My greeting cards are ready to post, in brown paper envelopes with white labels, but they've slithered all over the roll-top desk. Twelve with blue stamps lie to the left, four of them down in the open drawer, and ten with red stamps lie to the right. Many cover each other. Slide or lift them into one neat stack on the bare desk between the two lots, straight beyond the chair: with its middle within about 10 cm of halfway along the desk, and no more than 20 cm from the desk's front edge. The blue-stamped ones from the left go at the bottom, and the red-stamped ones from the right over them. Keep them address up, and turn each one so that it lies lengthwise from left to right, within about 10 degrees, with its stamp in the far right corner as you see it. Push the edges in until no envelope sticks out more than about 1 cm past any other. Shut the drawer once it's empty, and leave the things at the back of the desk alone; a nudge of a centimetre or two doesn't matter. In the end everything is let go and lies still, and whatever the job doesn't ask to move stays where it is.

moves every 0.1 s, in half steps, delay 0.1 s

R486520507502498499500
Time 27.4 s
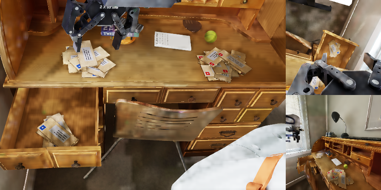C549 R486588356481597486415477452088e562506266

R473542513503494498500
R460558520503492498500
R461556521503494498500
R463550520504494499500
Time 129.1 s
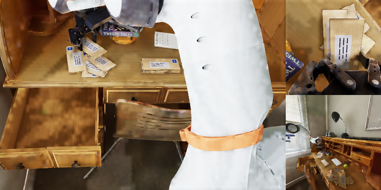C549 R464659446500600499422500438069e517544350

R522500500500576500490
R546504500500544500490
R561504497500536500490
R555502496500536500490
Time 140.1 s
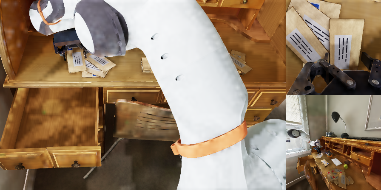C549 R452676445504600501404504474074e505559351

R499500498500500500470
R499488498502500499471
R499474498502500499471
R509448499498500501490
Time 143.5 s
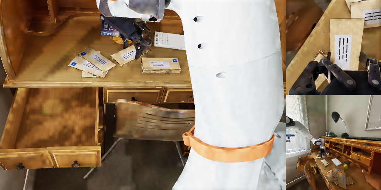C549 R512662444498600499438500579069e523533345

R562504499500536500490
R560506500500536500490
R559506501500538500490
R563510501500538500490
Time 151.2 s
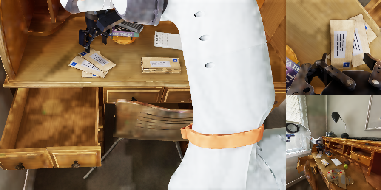C549 R473664447499600495435496424087e520545353

R502546499
R500542500
R500532500
R498526501
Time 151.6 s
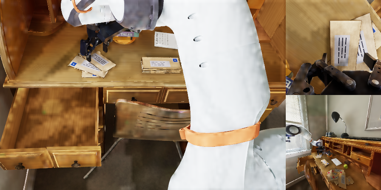C549 R473673446499600495435496424087e519549354

R497516502
R497512502
R497504502499500503495
R498502501499500503495
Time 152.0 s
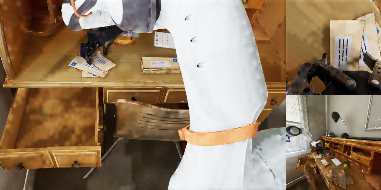C549 R473677446499600495435496424087e519551355

R499500503499500503460
R498500501500500500460
R497500502500500500461
R498500501500500500470
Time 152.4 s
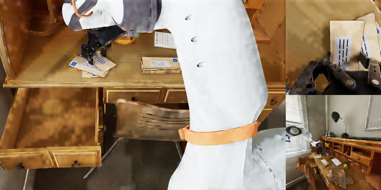C549 R473677446499600495435495424070e519551355

R501488502500500500471
R501474502500500500471
R507448500502500499490
R515434497503500498490
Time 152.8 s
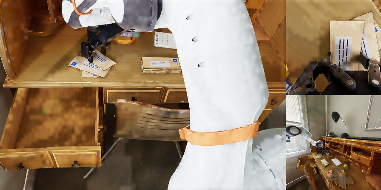C549 R473673447498600496435496424069e519549355

R527438494505500497490
R532448493507500496490
R521474495
R505492497
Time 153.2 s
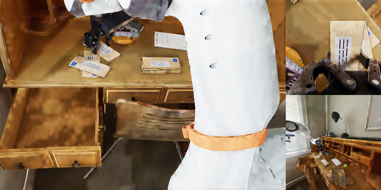C549 R479661446500600499435500424069e521540350

R496504498
hold
hold
hold
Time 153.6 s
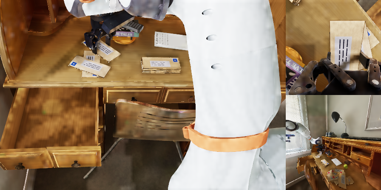C549 R478661446500600500435500424069e521539350

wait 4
R502500499500546500490
R500500500500594500490
R497500499500606500490
R494500499500604500490
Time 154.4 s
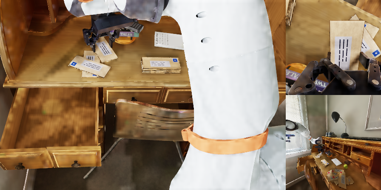C549 R478661446500600500405500470069e519539348

R522502500500576500490
R545504499500544500490
R557502498500536500490
R554500497501538502490
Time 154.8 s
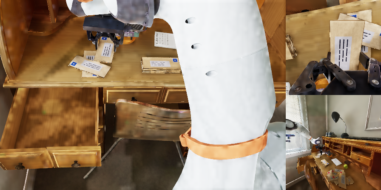C549 R485661446501600499401501511069e517538347

R548500496501538502490
R551502497501538502490
R553502496500536500490
R548500496500536500490
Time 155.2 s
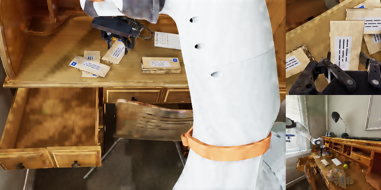C549 R496661445500600499408501539069e520535346

R551502497501538502490
R551502497501538502490
R551502497501536502490
R549500498500536500490
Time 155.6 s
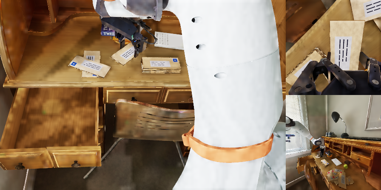C549 R509662444500600499425501566069e522533345

R549502498500538500490
R551504497501538502490
R551504497501536502490
R551504497501536502490
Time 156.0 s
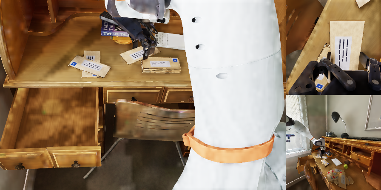C549 R519662444500600499444501583069e523532345

R551504497500538500490
R549506498500538500490
R550510500500538500490
R546514500501534502490
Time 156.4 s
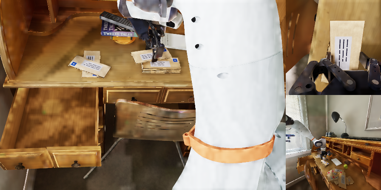C549 R531663443500600499474501596069e525532345

R529512500501520502490
R520512501501512502490
R518512502500512500490
R526516502500512500490
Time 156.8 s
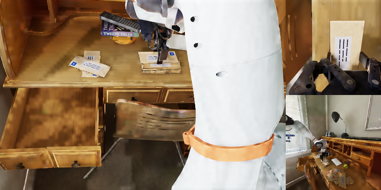C549 R536665443500600499485501599069e526533346

R516514502500508500490
R505512504
R502514503
R504518502
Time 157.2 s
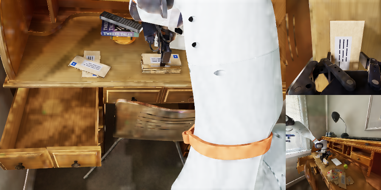C549 R539667443500600499490501600069e526534348

R502518503
R501514504
R498514504
R499508503501500502518
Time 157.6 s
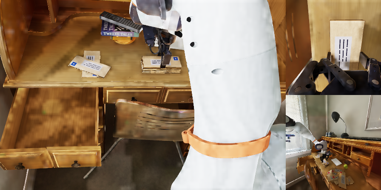C549 R540670443500600499490501600069e526535349

R499504503503500501518
R499502503501500502518
R498502501501500502511
hold
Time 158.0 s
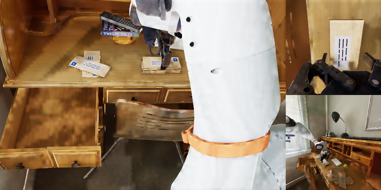C549 R540671443500600499491501600087e526536349

hold
hold
hold
R497482499
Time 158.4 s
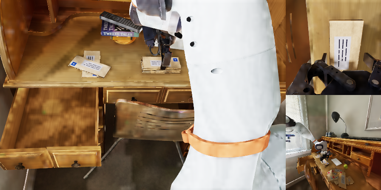C549 R540671443500600500490500600087e526535349

R497462499
R485444496500504500500
R473442492499508498500
R454456490499510498500
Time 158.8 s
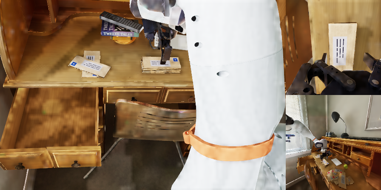C549 R537661443499600501493499600087e526531345

R449468489499510498500
R446478488499510498500
R444482489499512498500
R439488488499512498500
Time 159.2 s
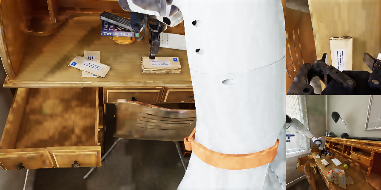C549 R526656442498600500500500600087e523528341

R440492490499512498500
R441492491499512498500
R439492493499512498500
R438494491499510498500
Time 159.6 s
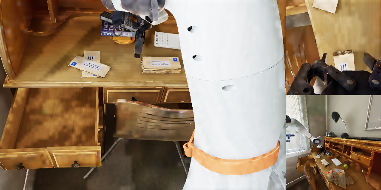C549 R511654439498600500510500600087e518528338

R439496493501510497500
R441496494501512497500
R441496494501512497500
R439496493499512498500
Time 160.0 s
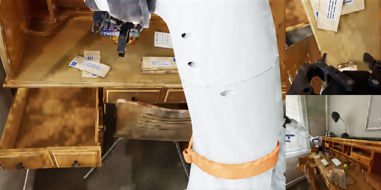C549 R497654437498600501518500598087e514529335

R439496493499512498500
R439494493499512498500
R439496493499512498500
R464498497499506498500
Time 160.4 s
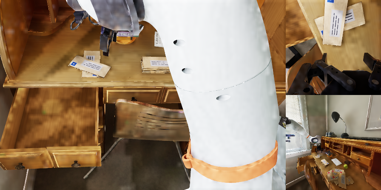C549 R485653435499600500525500597087e510530334

R471500500500506500500
R473498499500508500500
R461496495500506500500
R473500496
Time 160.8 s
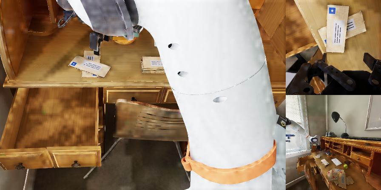C549 R478652435498600501529500596087e508531333

R486500500501504497500
R486498500
R480498499499504498500
R484500498
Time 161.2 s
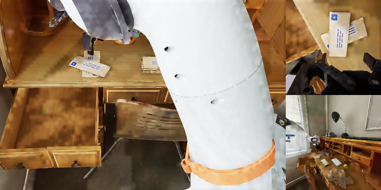C549 R473652434498600501532500595087e506532332

R491500501
R487498499502504499500
R484500498
R490500499
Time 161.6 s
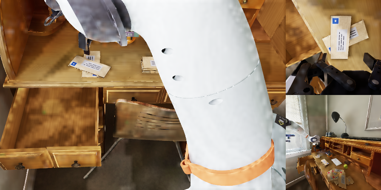C549 R470652433498600501534500594087e505532332

hold
R503500505
hold
hold
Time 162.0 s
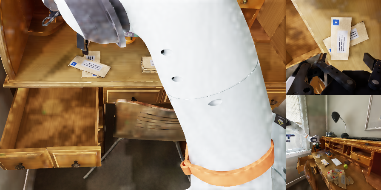C549 R470652433499600501534499594087e504533332

hold
hold
hold
hold
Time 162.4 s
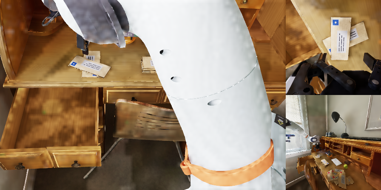C549 R470652434499600501534499594087e504533332

hold
R496522501
R492544503
R487562506
R487564509498502501500
R488556508
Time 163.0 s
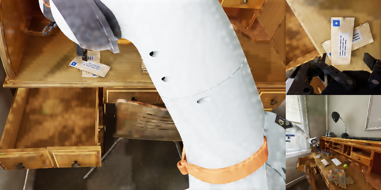C549 R468663434500600501534499594087e501539335

R490552507
R493546504
R495542503
R497532502
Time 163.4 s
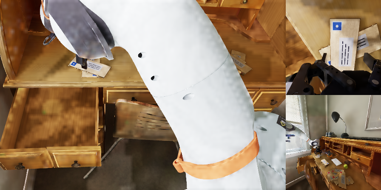C549 R468672435500600500535500594087e499545338

R497526502
R497516502
R497512502
R498506501501500502495
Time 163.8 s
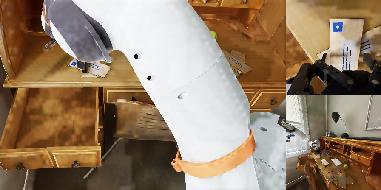C549 R467677435500600500535500594087e498548339

R498502501501498502495
R498500501500498500460
R499500498500500500460
R500500500500500500461
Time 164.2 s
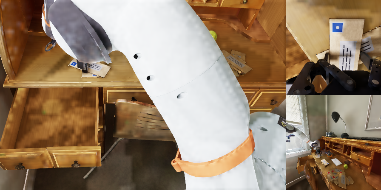C549 R467677435500600500534500594069e498548340

R500502500500500500471
R500488500500500500471
R500474500500500500471
R507448500
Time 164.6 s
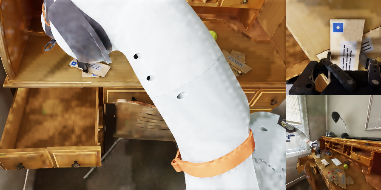C549 R467676435500600500534500594069e499547339

R515432497
R525434498
R529444497
R518472498
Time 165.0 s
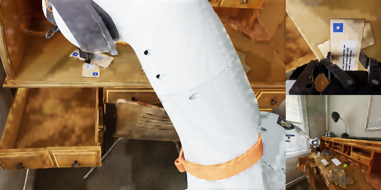C549 R471664436500600500534500594069e501541337

R505490497
R497502495
hold
hold
